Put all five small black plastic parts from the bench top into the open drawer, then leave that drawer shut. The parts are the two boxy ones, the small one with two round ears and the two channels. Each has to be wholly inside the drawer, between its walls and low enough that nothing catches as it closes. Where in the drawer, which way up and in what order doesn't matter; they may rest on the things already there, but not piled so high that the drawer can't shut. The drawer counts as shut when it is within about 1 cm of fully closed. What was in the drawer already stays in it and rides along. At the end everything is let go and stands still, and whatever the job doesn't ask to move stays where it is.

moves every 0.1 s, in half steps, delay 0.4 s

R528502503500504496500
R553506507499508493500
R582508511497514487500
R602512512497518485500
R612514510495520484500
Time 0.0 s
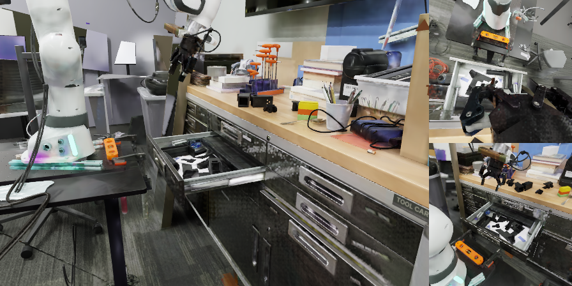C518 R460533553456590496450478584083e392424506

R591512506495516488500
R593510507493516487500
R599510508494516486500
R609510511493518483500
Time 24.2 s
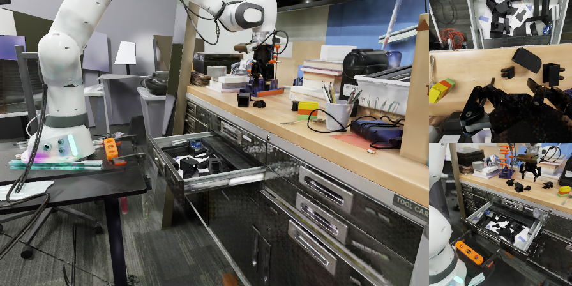C518 R545546561499600499465501594083e436450522

R519504503504492497500
R519504503504492497500
R519504503504494497500
R516506504
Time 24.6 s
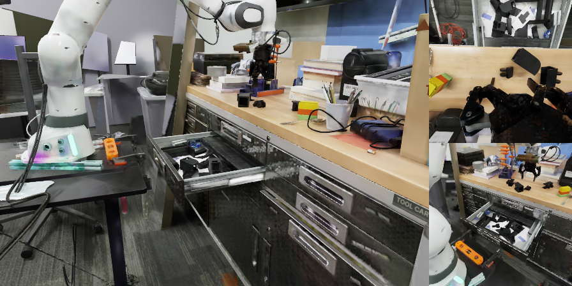C518 R545546561499600498460501592083e436450522

R513506505
R511506505
R506504505
R503502504
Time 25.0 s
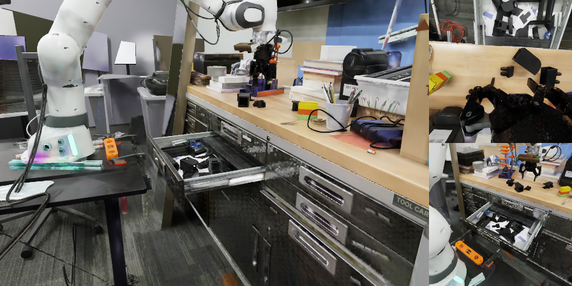C518 R546545561499600499458500591083e436451522

hold
hold
hold
hold
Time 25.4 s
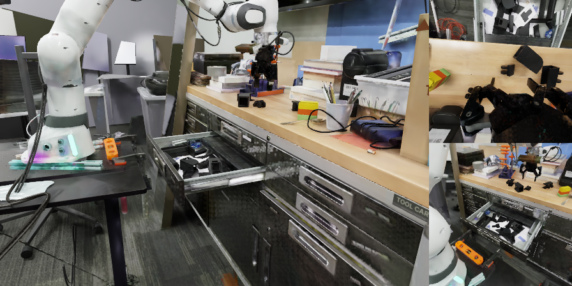C518 R548546562500600500457500590083e437452522

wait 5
R500520496500502500489
R504542493500500500489
R504562493500500500491
R501576494
R498572495
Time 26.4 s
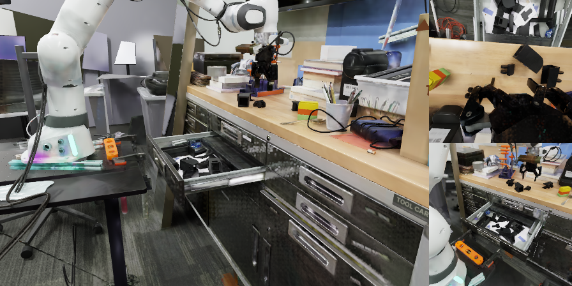C518 R548546562500600500457500590082e438452522

R496560495
R494540495
R494524495
R494514495
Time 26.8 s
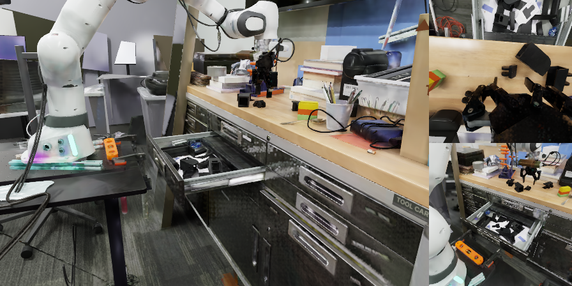C518 R548555561500600500457500590072e439454522

R496508495
R496508495
R496508495
R496508495499500502460
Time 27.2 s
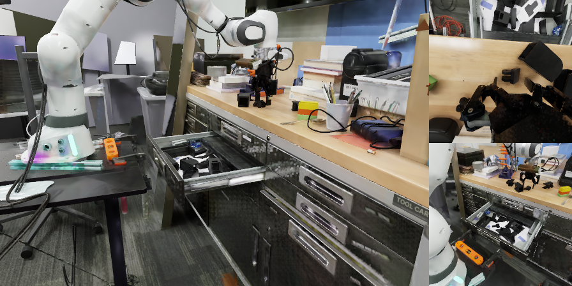C518 R548560561500600500457500590072e440456523

R496508495499500502460
R496508495499500502460
R496508495500500500460
R497506496500500500460
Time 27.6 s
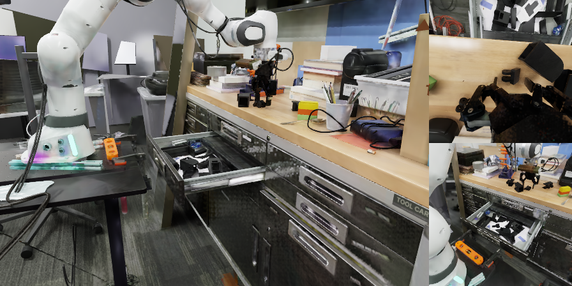C518 R548560561500600500457500590070e440456523

R497504496500500500460
R497486496500500500460
R497468496500500500460
R495436497
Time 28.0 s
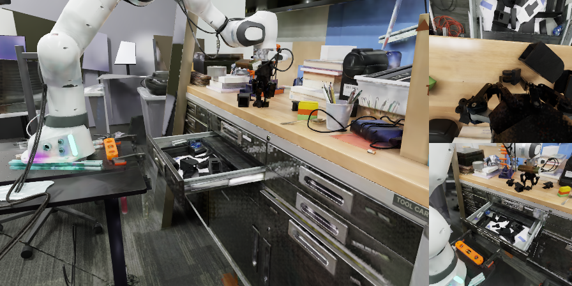C518 R548560561500600500457500590049e440456523

R491406500
R479398502
R467402503
R467430503
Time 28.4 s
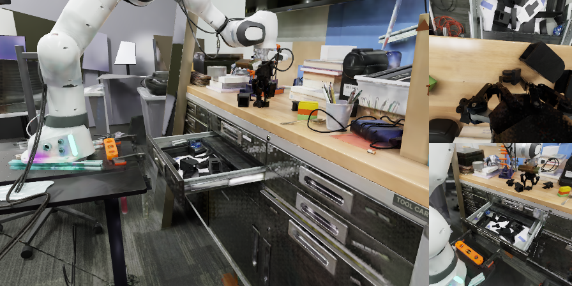C518 R548560561500600500458500591049e440455522

R470458502
R474478502499500506490
R478488500499500506490
R479488501
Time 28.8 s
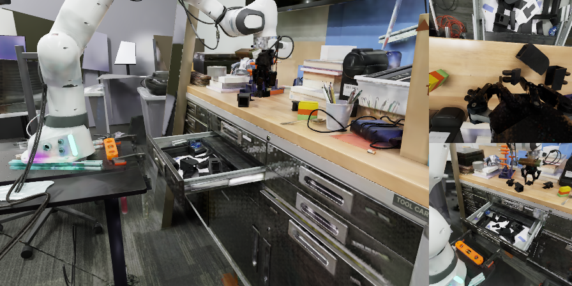C518 R548549561502600501457500590049e437451521

R483486503
R489486503
R492488503
R497494501
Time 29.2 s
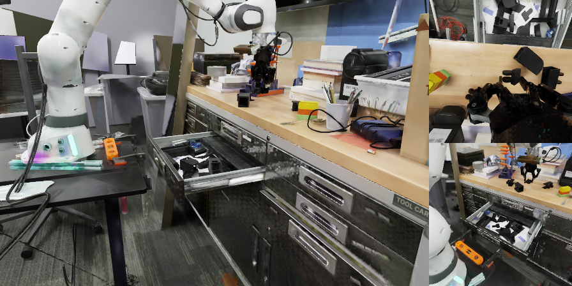C518 R546546561501600500457500590048e436450521

hold
hold
R503504499
R503504499
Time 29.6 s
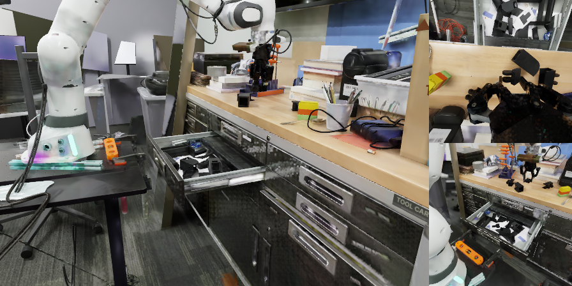C518 R545544561500600500457500590048e435449521

R504502500
R504502500
R504502500
R504502500
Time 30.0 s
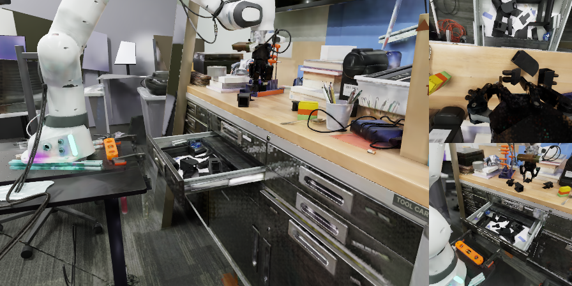C518 R544544561499600500457499590048e434448521

R504502502
R504502502
R478496507
R453490512498504499490
R426486516
R407482520499506497490
R396480519500508496490
R419484510500506496490
R416494506500506496490
R413504507500508496490
R404512512500508496490
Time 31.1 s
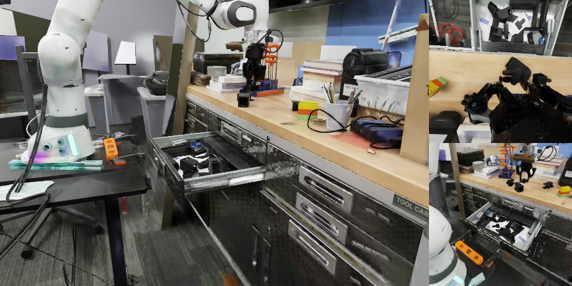C518 R536544564498600500458499591048e430444521

R422510512501506494490
R423520514501506494490
R424528513499506493490
R417540513499506493490
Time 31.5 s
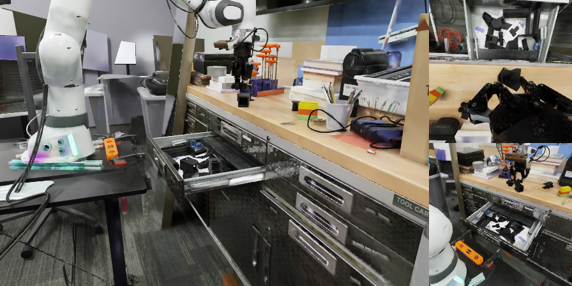C518 R524544566497600500460499592048e422438519

R434532511498506495490
R441540510498506495490
R448548509499506493490
R448562509499506493490
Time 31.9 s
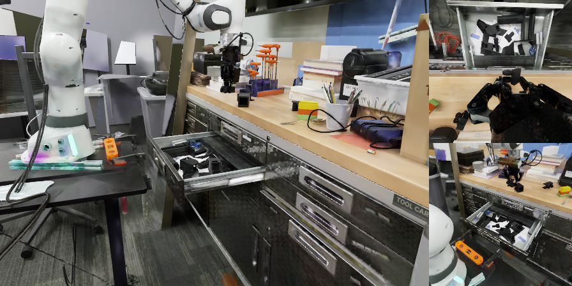C518 R511549568497600500463499593049e416434518

R458550508499504493490
R462556508499504493490
R470564510499504493490
R472576510499504493490
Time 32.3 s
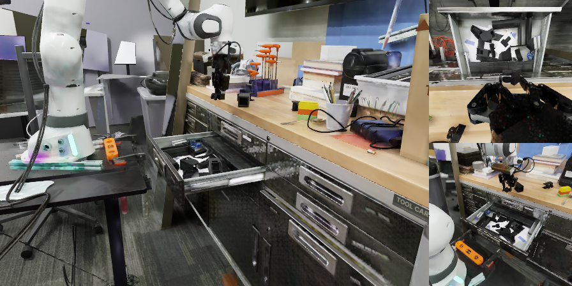C518 R502557570497600500466499594049e413433518

R480566512498502495490
R486576513498502495490
R494582517498504495490
R495592518498504495490
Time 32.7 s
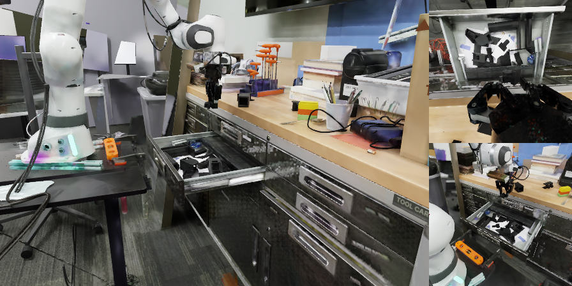C518 R496566570498600501468498595049e414433520

R498576517498504495490
R503582517498504495490
R506584519498504495490
R508594520498504495490
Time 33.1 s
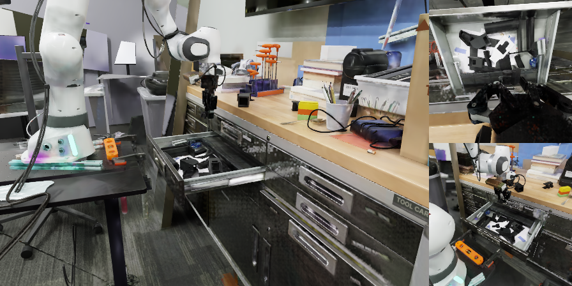C518 R493576570498600501470499595049e417436522

R509578518
R511582517
R513586518
R514588516
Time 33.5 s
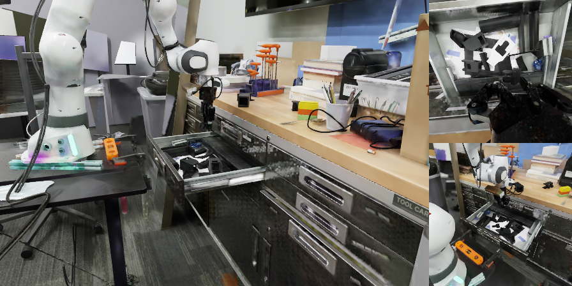C518 R491587570498600500472499596049e422440526

R514582516
R516572517
R516562517
R516550517
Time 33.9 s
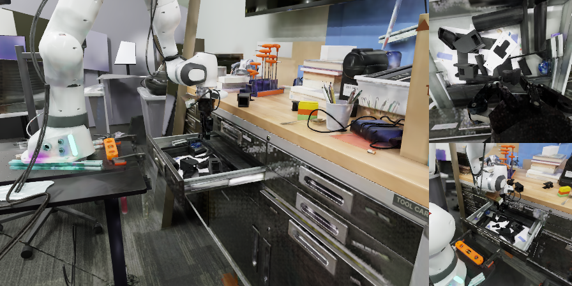C518 R490599571498600500474499596049e428446530

R516542517
R516536517
R514532516
R514530516
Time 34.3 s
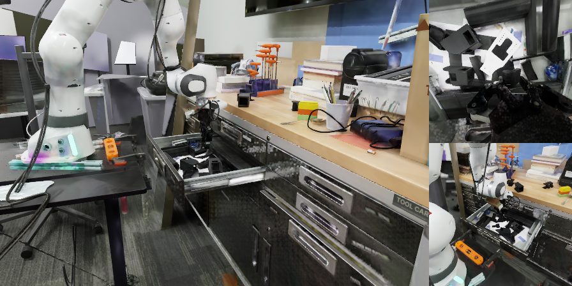C518 R489609571498600500474500596049e432452533

R512524515
R511520513
R508518511
R508514511
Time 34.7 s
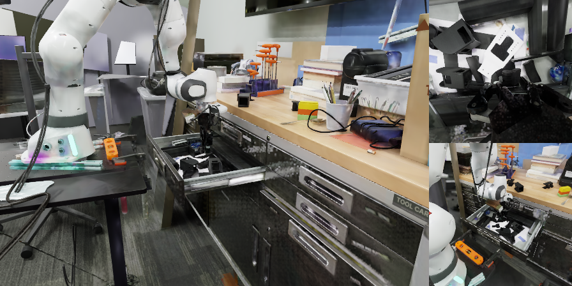C518 R490613571498600500474500596049e434455535

R505512512
R507510513
R507510513
R507508513
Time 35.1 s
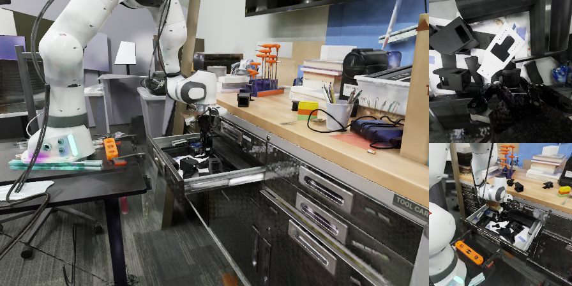C518 R490615570498600499474500596049e435457535

R507508513
R505508512500500496515
R505508507501500498515
R504506505501500498515
R506502501500500500510
